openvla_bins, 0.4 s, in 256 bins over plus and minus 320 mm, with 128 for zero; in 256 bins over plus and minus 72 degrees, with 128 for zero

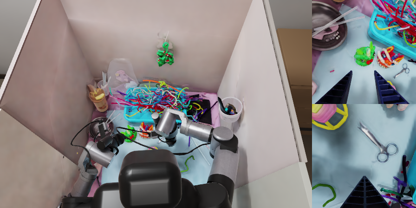R 96 198 1308, 10 44 89, -2 -90 44, 0. L -194 176 1223, 13 -15 98, 88 -44 -18, 45. Camera 1319, -1 -44 -90

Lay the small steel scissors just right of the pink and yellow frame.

110 122 129 137 110 69 0 128 128 128 128 128 128 109
